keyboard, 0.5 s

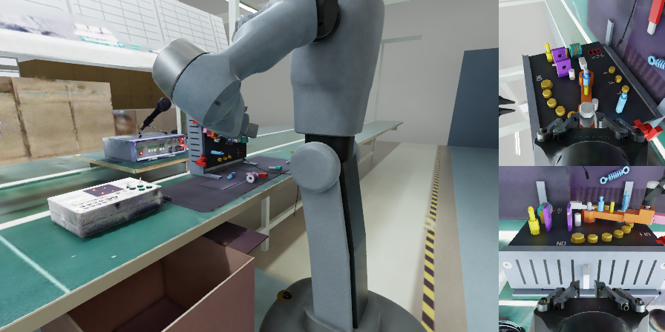R -118 -25 1198, -42 86 29, -56 0 -83, 22. L -111 125 1034, -22 24 95, -19 94 -28, 22. Camera 309, 0 24 97, 100 0 0

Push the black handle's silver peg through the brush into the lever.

L> a7 r1 w5 x22
